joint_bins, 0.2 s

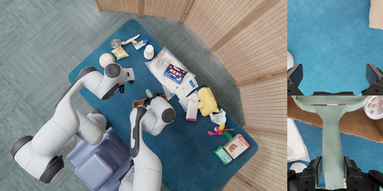R joints 23 -3 17 -135 30 148 73, 411 134 253, 7 39 -92, -98 20 1, 30. L joints 10 -38 1 -156 1 118 -5, 329 318 291, 0 1 -100, -48 -88 0, 85. Camera 317 99 1418, 5 6 -100, 76 -65 0

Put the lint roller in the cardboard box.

128 134 128 126 132 135 122 0 128 128 128 128 128 128 128 254
